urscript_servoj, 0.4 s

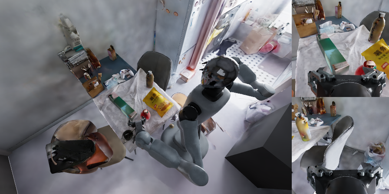R joints -135 50 111 122 56 -30 -49, 300 -448 219, 76 31 -57, 38 -93 1, 101. L joints 138 -50 -111 -123 -58 30 46, 291 437 199, 73 -32 -60, -39 -92 2, 101. Camera -98 659 1201, 41 -35 -84, -65 -76 0
servoj([-2.3508, 0.8745, 1.9434, 2.1235, 0.9793, -0.5151, -0.8567]) # right
rq_move(0) # right
servoj([2.4082, -0.8727, -1.9347, -2.1535, -1.0072, 0.5256, 0.7990]) # left
rq_move(0) # left

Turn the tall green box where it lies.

servoj([2.3793, -0.8237, -1.8910, -2.1471, -0.9477, 0.4869, 0.7821]) # left
